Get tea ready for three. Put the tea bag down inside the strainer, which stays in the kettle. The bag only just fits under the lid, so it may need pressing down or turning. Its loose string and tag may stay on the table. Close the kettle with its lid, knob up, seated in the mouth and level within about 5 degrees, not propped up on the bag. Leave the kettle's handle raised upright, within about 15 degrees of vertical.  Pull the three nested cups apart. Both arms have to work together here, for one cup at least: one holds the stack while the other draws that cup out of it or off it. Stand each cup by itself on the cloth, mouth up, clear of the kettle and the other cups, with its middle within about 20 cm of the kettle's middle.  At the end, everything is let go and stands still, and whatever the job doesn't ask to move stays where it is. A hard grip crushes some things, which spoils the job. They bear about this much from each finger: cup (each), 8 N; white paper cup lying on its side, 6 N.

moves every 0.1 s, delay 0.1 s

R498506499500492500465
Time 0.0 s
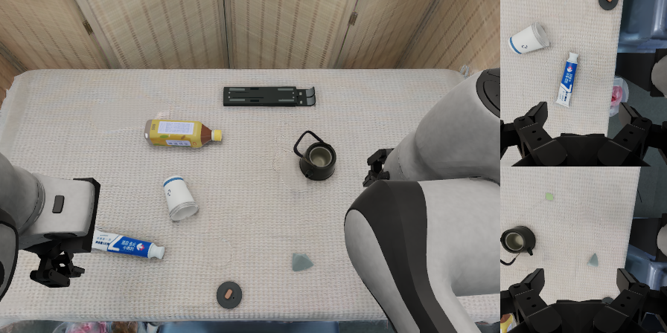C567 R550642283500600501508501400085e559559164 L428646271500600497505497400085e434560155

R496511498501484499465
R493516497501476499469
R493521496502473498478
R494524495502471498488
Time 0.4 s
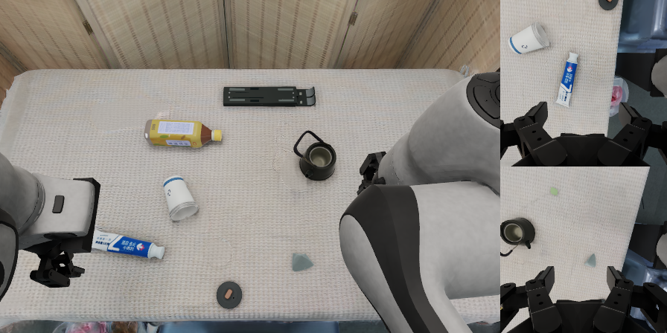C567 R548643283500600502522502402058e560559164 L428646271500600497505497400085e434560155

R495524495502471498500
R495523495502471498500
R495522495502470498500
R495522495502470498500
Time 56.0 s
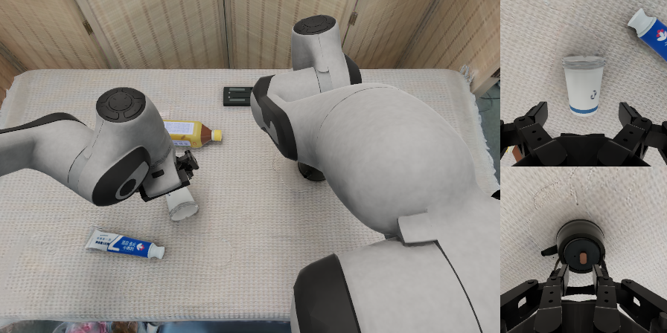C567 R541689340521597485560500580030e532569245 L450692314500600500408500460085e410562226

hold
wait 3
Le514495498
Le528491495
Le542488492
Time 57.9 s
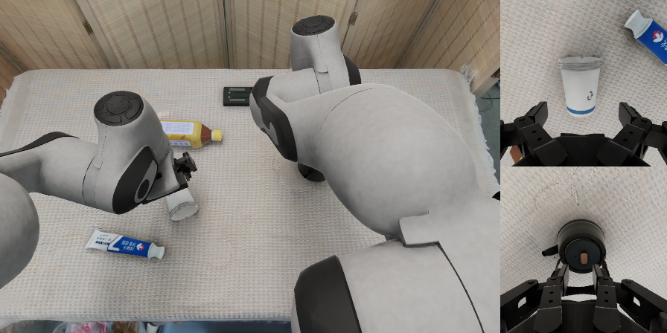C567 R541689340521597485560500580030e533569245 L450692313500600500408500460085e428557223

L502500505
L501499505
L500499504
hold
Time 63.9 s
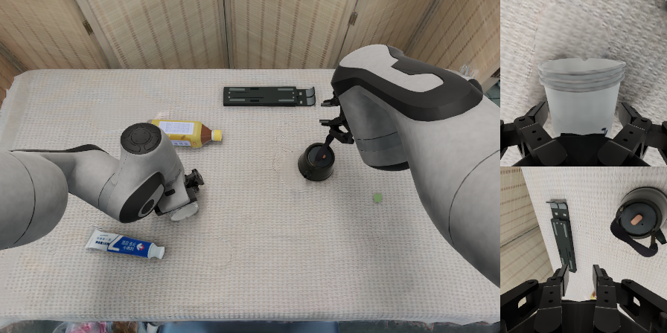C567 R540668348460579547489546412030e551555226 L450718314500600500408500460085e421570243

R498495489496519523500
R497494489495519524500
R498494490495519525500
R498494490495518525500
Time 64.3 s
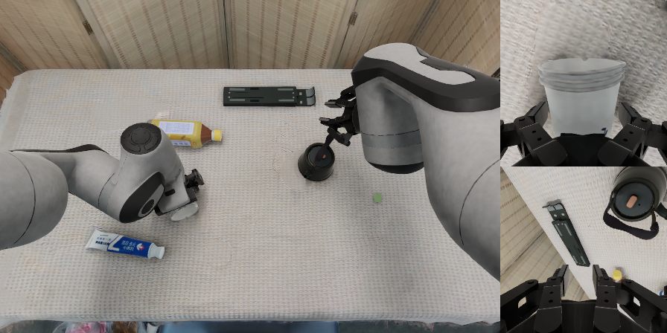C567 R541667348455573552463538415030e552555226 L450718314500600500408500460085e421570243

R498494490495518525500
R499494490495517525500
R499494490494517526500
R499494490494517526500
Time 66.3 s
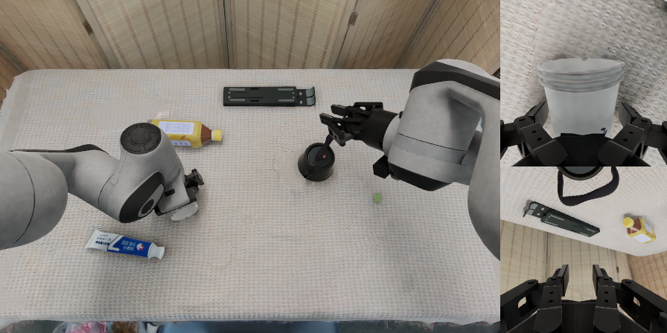C567 R541663346442553561425493434030e556554223 L450718314500600500408500460085e421570243

R501502501
R501502501
R501502501
R501502501
R500502501
R500502501 L500499500500501500473
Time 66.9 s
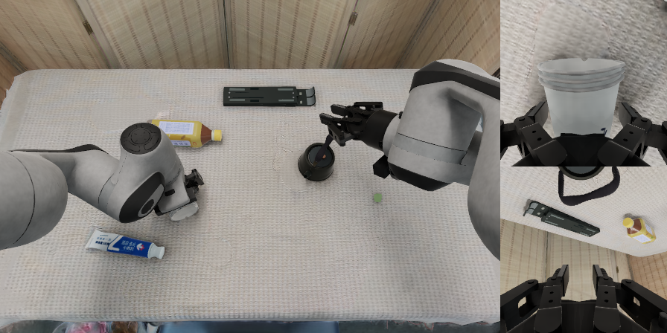C567 R541663346442553561425494434030e556554223 L450718314500600500408500460085e421570243

R500502501 L500499500500501500473
R500502501 L500499500500501500476
L500499500500500500485
L500499500500500500494
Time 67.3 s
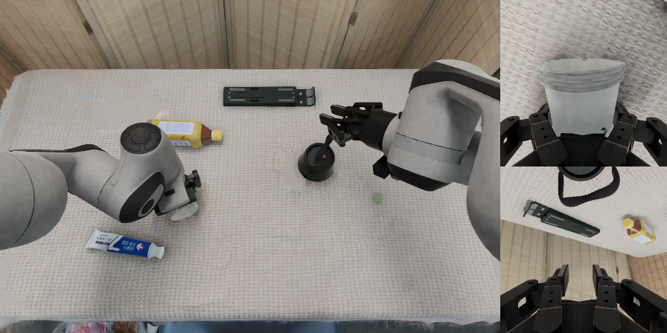C567 R541664345442553561425494434030e556554223 L450718314500600500408500460060e421570243

L500500499
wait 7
L500491499
L500481499
L500464500
L500449500
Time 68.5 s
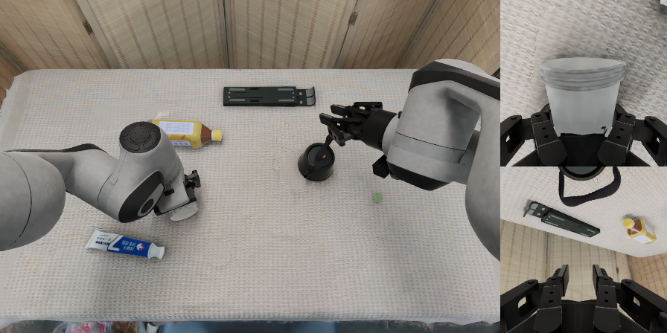C567 R541664346442553561425494434030e556554223 L450716314500600500408500460058e421569241

L499439500
L498434499
L498452498
L499470497
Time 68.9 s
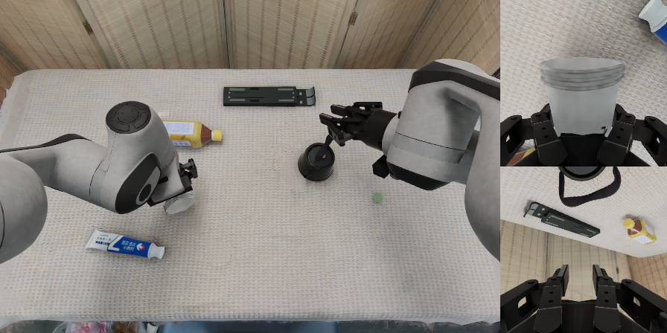C567 R541664346442554561425494434030e556554223 L450700315501600500408501460058e423562232

L500488497
L502497497
L502500499
L503499501
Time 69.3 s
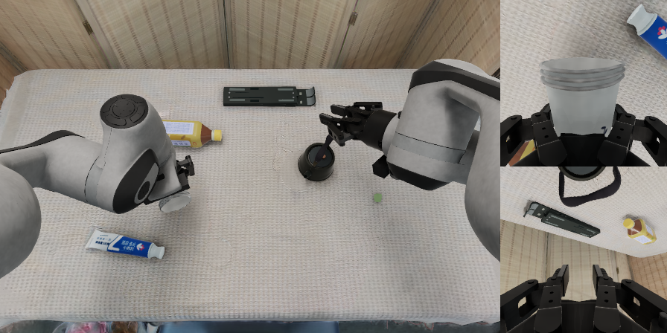C567 R541664346442554561425494434030e556554223 L449695314499600500408499461058e426559226

L503499503
L503498503
L503499503
L502499503
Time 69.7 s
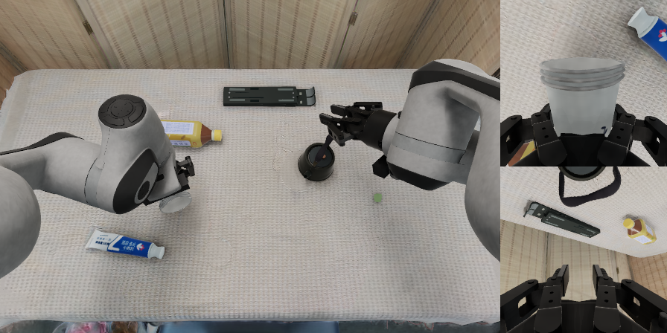C567 R541664346442554561425494434030e556554223 L450695313500600500408500460058e426559226

L501499504
L500499504
L500499503
L500500502
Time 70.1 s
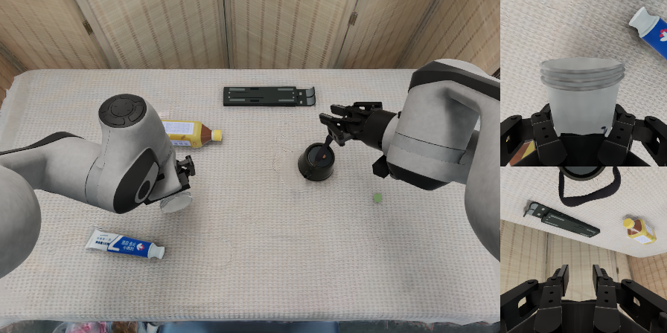C567 R541664346442554561425494434030e556554223 L450695314500600500408500460058e426559226

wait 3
L501501500e500501501
L502502500499499499500e500501502
L505503499498497498500e500502503
L508504497496495496500e499503505
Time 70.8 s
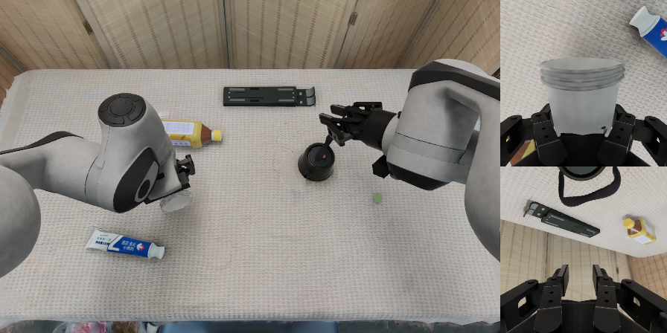C567 R541664346442554561425494434030e556554223 L450695314501600500409501459058e426559226

L511506495495494494500e499504507
L515509493493493492500e499505510
L519510491491491491500e499506512
L523512490489490490500e500508515
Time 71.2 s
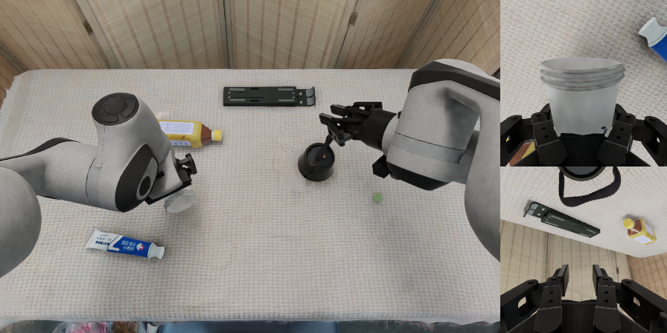C567 R541664346442554561425494434030e556554223 L453696313507600497412505453058e426559227

L527512490488488488500e500509517
L531512490487487487500e501510518
L534512490487486485500e501511519
L537511491486486484500e502511520
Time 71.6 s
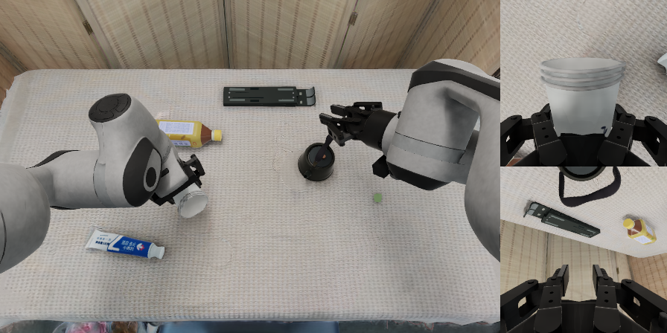C567 R541664346442554561425494434030e556554223 L460698310521597490420511441058e426561230

L539510492485485483500e502512521
L542509493485484482500e503513522
L545508495485483481500e504514523
L547506497485483480500e505515523
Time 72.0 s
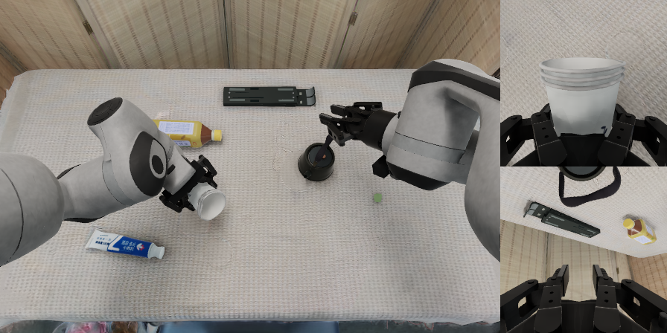C567 R541664346442554561425494434030e556554223 L471700308541590484435517426058e426563234

L548505499485482480500e506515523
L549503503486482479500e508516523
L549501507486481479500e509517523
L548500511487481479500e510517523
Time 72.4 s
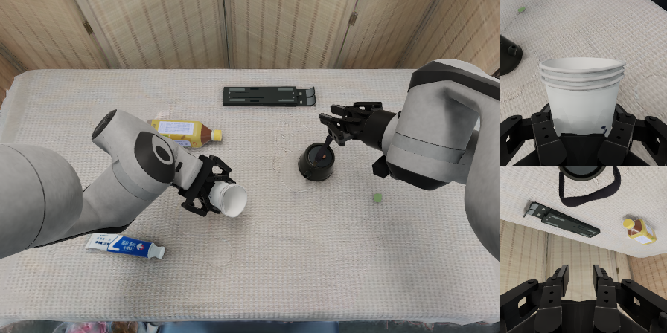C567 R541664346442554561425494434030e556554223 L485699308563576485455520413058e427566239

L547499515488480479500e510518523
L545499518489480479500e511518522
L543499522490480479500e512519522
L539499525491480480500e514519521
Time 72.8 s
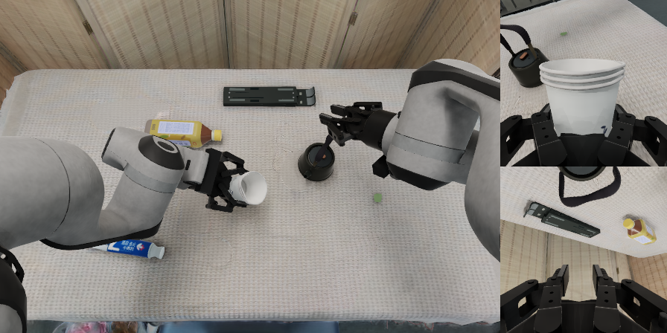C567 R541664346442554561425494434030e556554223 L499697313581558495481518404058e430570244

L536500528492480481500e514519520
L532500530493480482500e515519519
L528501532494480483500e515519518
L524502533495480484500e516518517
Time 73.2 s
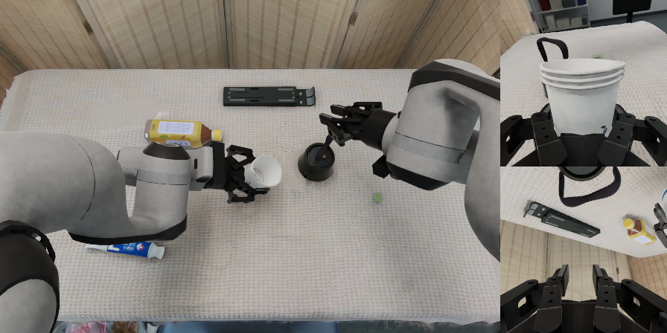C567 R541664346442554561425494434030e556554223 L508695322590541512507513401058e433574248

L520503534496481486500e516518516
L517504533496482487500e516518514
L514504532497482488500e515517513
L511505531498483489500e515516512
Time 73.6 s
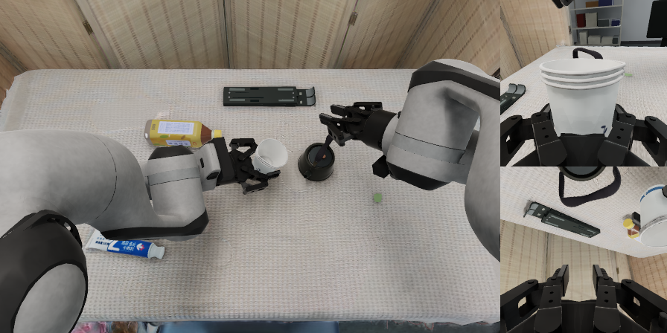C567 R541664346442554561425494434030e556554223 L513694332591528531530507405058e436577252

L508506528499485491500e515515511
L506507525499487492500e514514510
L505507522499488493500e513513509
L504507519500490494500e512512508
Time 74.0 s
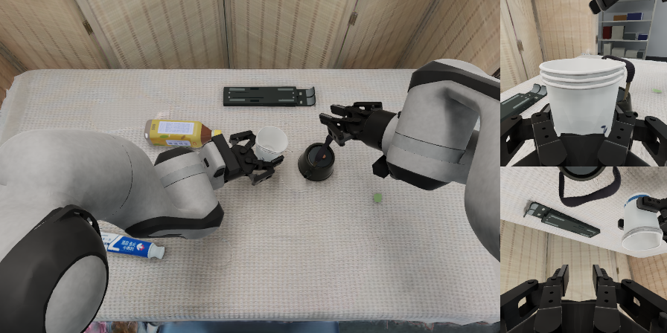C567 R541664346442554561425494434030e556554223 L513694341586521547547503412058e439580254

L504507516500492495500e512511507
L504506512500495496500e510510506
L504506507500497497500e509508504
L505505504e507506503
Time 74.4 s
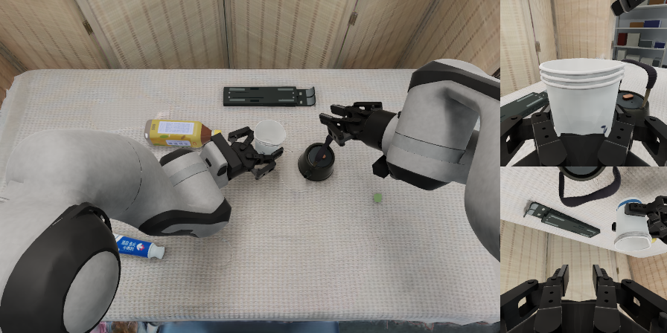C567 R541664346442554561425494434030e556554223 L513695346582517555556500417058e440582255

L505505501
L506505500
L506505499
L506505499
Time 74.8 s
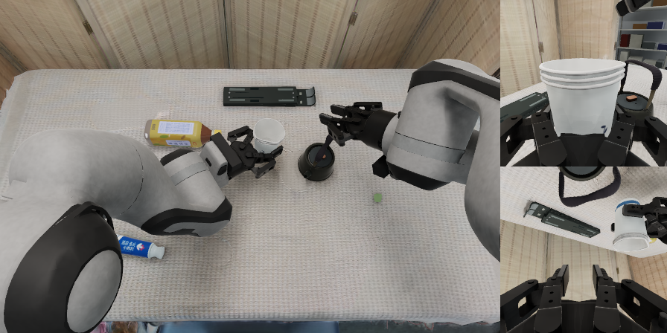C567 R541664346442554561425494434030e556554223 L513695347581516556557500418058e441583256

L506505499
L504503499
L502501500
hold
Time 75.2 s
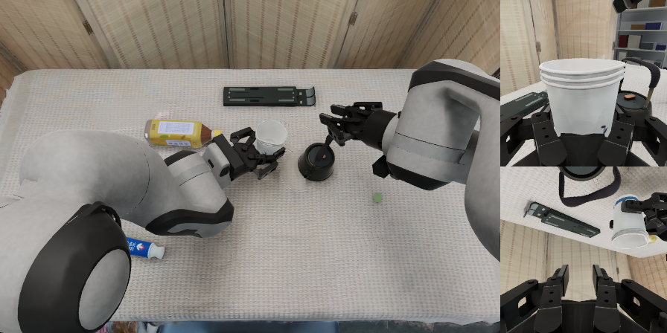C567 R541664346442554561425494434030e556554223 L514696346582516555556500417058e442584256

L499499501
hold
hold
R486503501500500500540
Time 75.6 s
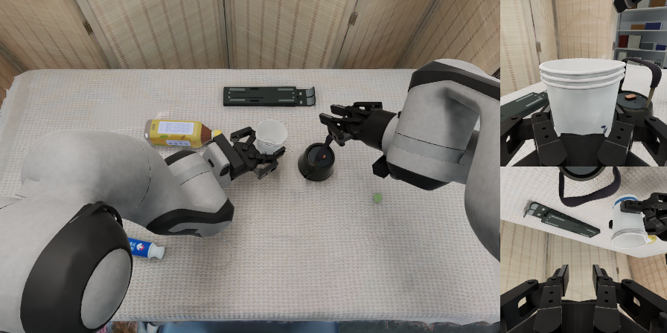C567 R541664346442554561425494434030e556554223 L514696347582516555556500417058e442584257

R471506502500500500540
R458509503500499499540
R463510503500499498540
R462512503500498497534
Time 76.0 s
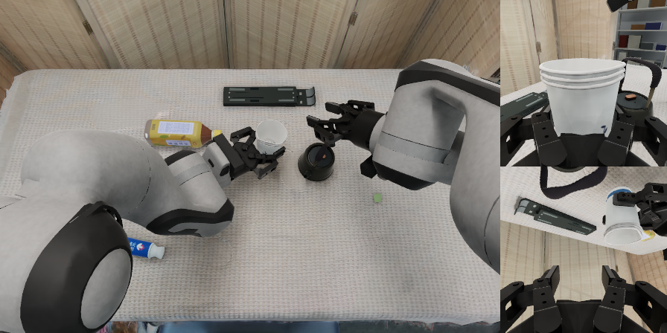C567 R534664346442553562424492435055e554554224 L514696347582516555556500417058e442584257

R462513505501499497525
R461513506502499497516
R467513506502499496507
R470513506502498496500
